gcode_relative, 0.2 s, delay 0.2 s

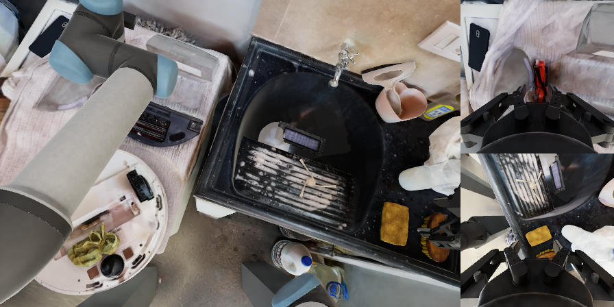R 306 -505 360, 0 0 -100, 76 -64 0, 74. L 733 254 203, 4 20 -98, -18 -96 -21, 52. Camera 311 17 935, 23 -12 -97, -3 -99 12

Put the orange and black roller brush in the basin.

T1 G91 G1 X0.0 Y0.0 Z0.0 A0.0 B0.0 C0.0 S73.9
T2 G91 G1 X0.3 Y-0.2 Z0.3 A0.0 B0.0 C0.0 S52.0
